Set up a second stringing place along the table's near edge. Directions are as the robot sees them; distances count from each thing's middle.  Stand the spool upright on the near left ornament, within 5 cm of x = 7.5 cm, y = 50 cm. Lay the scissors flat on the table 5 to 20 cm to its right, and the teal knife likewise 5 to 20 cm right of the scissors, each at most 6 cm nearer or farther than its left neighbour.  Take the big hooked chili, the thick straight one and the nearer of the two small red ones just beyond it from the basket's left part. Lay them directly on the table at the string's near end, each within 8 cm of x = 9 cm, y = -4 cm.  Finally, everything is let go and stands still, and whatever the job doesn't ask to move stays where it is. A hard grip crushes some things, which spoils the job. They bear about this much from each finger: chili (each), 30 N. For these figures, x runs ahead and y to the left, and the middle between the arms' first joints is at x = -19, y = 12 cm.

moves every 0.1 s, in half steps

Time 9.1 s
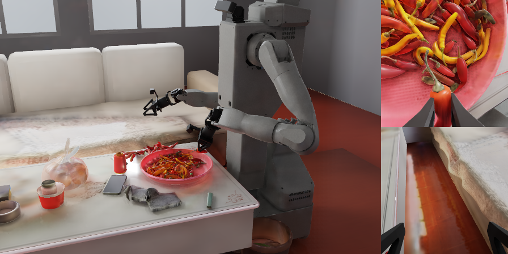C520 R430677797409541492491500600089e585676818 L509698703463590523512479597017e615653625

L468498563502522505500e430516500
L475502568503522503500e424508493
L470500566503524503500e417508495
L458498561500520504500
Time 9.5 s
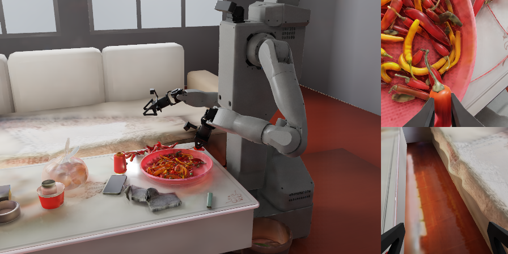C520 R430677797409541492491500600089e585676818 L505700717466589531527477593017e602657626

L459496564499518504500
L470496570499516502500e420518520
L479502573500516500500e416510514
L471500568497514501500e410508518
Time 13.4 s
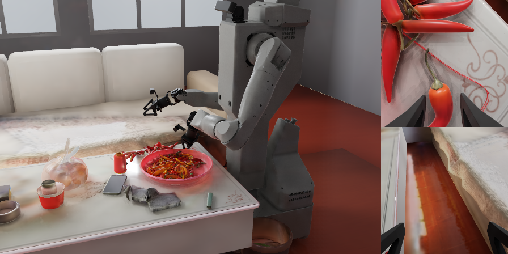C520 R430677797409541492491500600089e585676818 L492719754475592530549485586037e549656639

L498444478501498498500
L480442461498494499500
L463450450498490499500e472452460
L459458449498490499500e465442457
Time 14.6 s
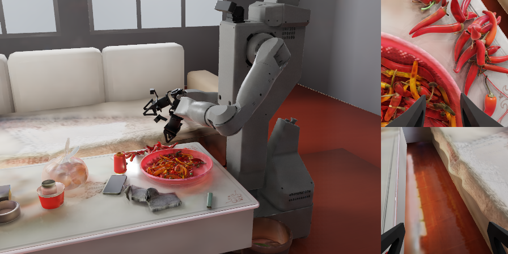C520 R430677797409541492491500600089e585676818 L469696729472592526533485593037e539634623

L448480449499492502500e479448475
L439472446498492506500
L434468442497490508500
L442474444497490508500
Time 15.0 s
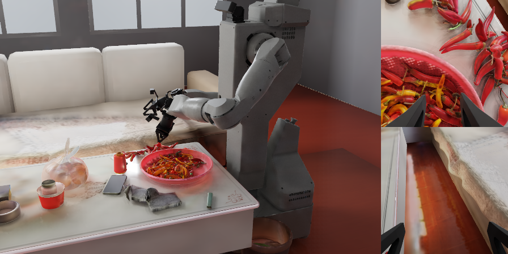C520 R430677797409541492491500600089e585676818 L458692720468592523528486595037e537626619

L448478449497492508500
L448480449497492508500e495468483
L445476448497492509500e493466485
L439472446496492511500
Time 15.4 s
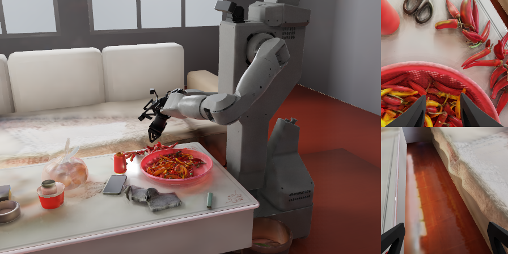C520 R430677797409541492491500600089e585676818 L448688711462590520525489596037e536621617

L443474447496494511500
L445478446496492511500
L445476446495492513500
L445476448495494513500
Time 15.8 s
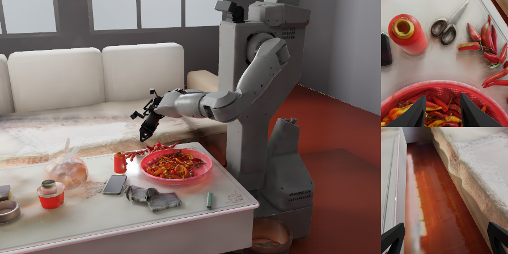C520 R430677797409541492491500600089e585676818 L438683702454587516521493598037e536618615

L445478448495494513500
L448480451495494513500
L464486465497496509500
L471494474497496508500
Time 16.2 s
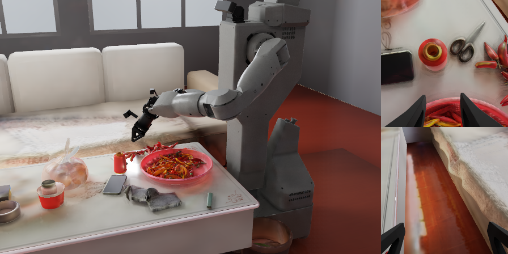C520 R430677797409541492491500600089e585676818 L429680694447584512518498598037e536616615

L472500479499498508500
L473502481498498506500
L477502481498498506500
L485500488
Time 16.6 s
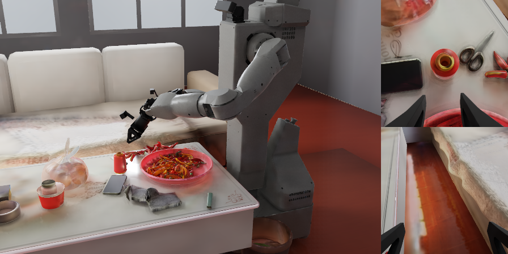C520 R430677797409541492491500600089e585676818 L424680690443582510517499599037e536616615

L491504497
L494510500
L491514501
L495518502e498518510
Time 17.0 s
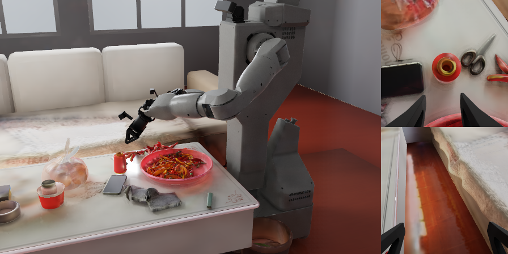C520 R430677797409541492491500600089e585676818 L422681689442581510517499599037e535617615

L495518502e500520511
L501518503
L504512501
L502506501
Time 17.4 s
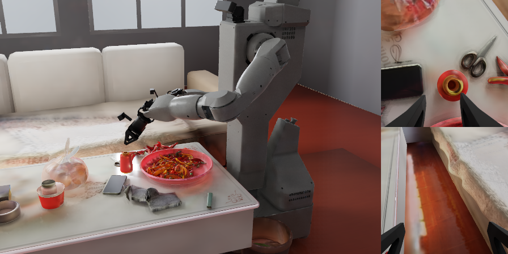C520 R430677797409541492491500600089e585676818 L421682690442581510516499599037e535618616

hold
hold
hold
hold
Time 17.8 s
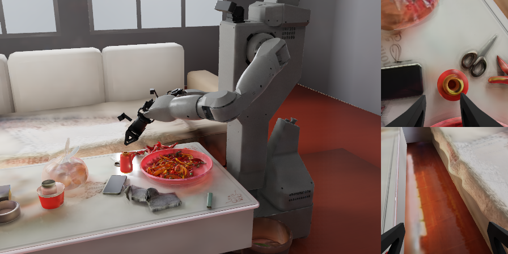C520 R430677797409541492491500600089e585676818 L421683689442581510517499599037e535619616

hold
hold
L500504504500498500540
L503508510500498500540
L505514517500500500538
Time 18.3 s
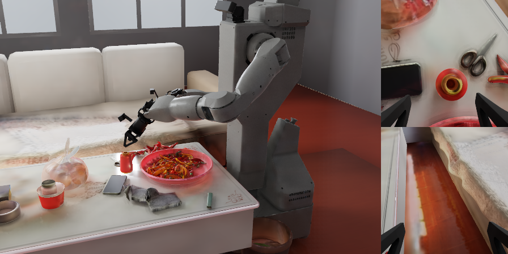C520 R430677797409541492491500600089e585676818 L421684690443581510517500599070e535619617

L504516518500500500518
L501532515500500500508
L497550514
L495562509
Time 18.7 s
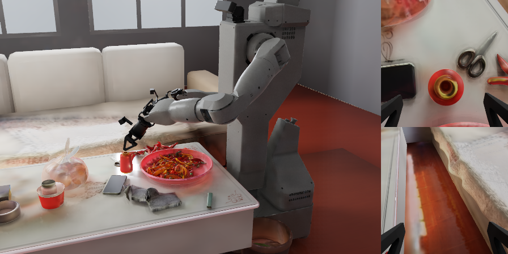C520 R430677797409541492491500600089e585676818 L421689693442581510517500599088e534622619

L493562506e503544527
L494538504e506536519
L494536504
L494536504
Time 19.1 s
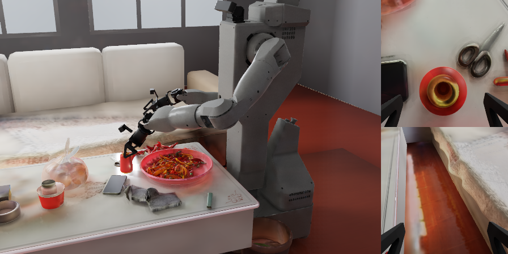C520 R430677797409541492491500600089e585676818 L420699694443582510517500599089e534628623

L487528501
L489520502
L497514503
L499514502e505518508
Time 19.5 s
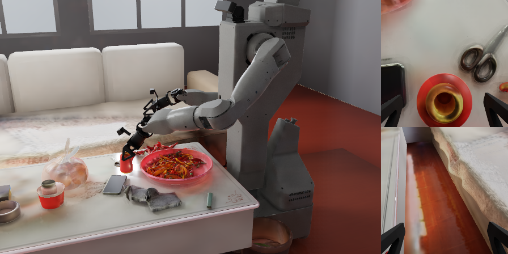C520 R430677797409541492491500600089e585676818 L418702694443581510517500599089e533629625

L497514501e505518510
L497518501
L497518501
L495516502
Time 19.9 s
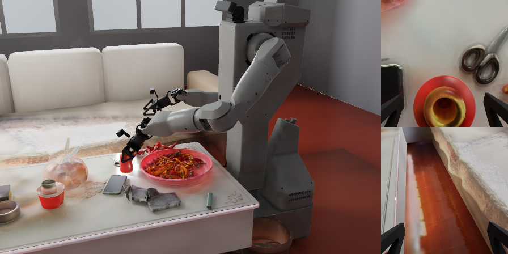C520 R430677797409541492491500600089e585676818 L417705694443581510517500599089e533632627

L497512501
L499506502
hold
hold
hold
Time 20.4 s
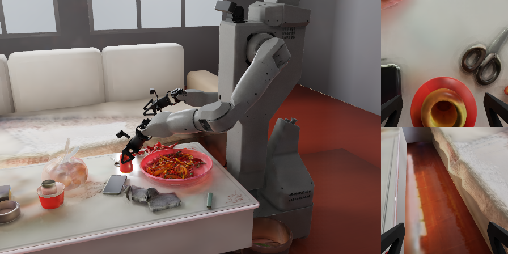C520 R430677797409541492491500600089e585676818 L417707694443581510517500599089e533632627

L500500500500500500460
L500500500500500500460
L498498499500500500460
L500500500500500500460
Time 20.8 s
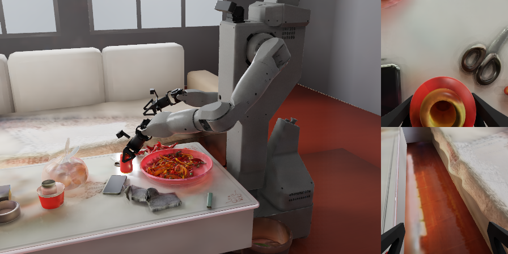C520 R430677797409541492491500600089e585676818 L417707694443581510517500599059e533632627

L500500500500500500460
L498500499500500500460
L500478500
L500458500
L502438501500498500490
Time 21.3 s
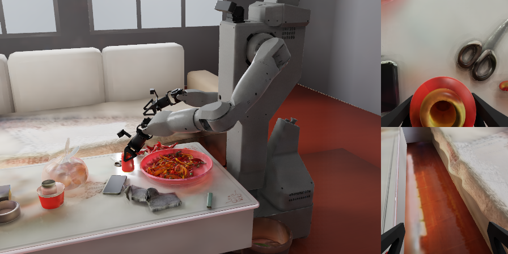C520 R430677797409541492491500600089e585676818 L419705696444582510517499599059e533632627

L494416498
L490436492
L492470493
L498494495
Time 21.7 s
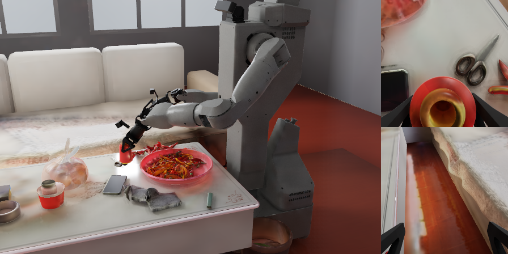C520 R430677797409541492491500600089e585676818 L417694695442581510516499599059e532629625

hold
hold
hold
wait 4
L514476492497498501490
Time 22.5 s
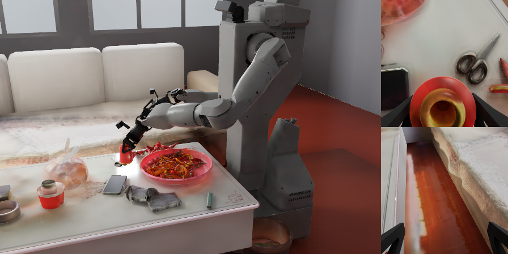C520 R430677797409541492491500600089e585676818 L417695695443581510516500599059e533629625

L531456484497496501490
L551458476497496501490
L559472468
L565492462498496499490
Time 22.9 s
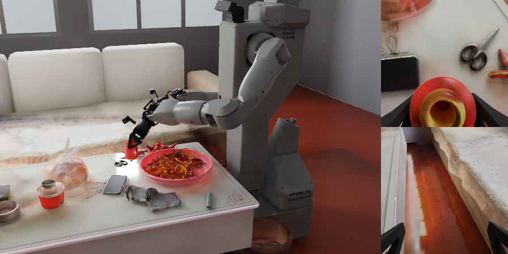C520 R430677797409541492491500600089e585676818 L427687691442581506514502599059e540626618

L568500461498494499490
L571506464498494499490
L572506467
L570506466498496499490
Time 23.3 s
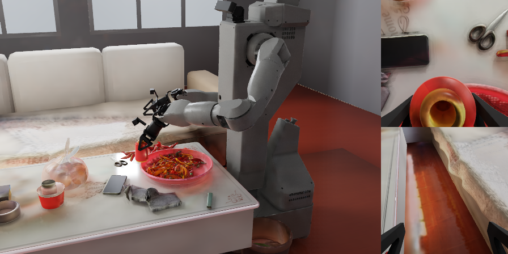C520 R430677797409541492491500600089e585676818 L440687684442581504510503599059e551625610

L569506463
L570506466498496499490
L570506466
L571506464497498501490
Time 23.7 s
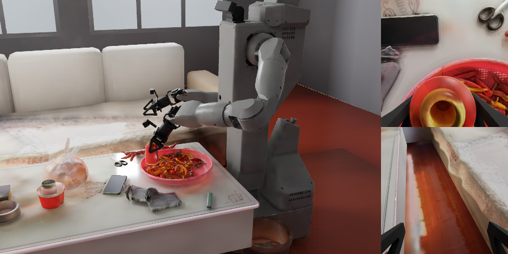C520 R430677797409541492491500600089e585676818 L453687678442581502508504600059e562623604

L570506462497496501490
L571506464
L571506464
L571504464
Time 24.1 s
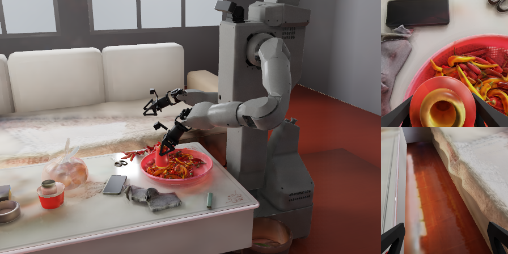C520 R430677797409541492491500600089e585676818 L466688671442581500507505600059e575619599

L571504464498498499490
L571504464e574482485
L570504466e576482485
L572508467
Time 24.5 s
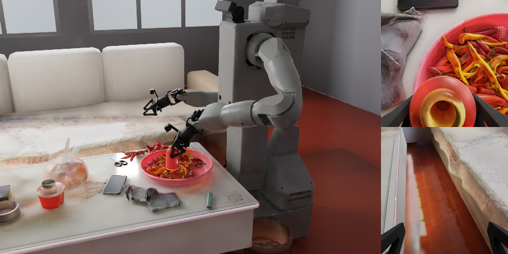C520 R430677797409541492491500600089e585676818 L478688664441581499506505600059e588614596

L574510466
L571506464
L571504464
L571504464
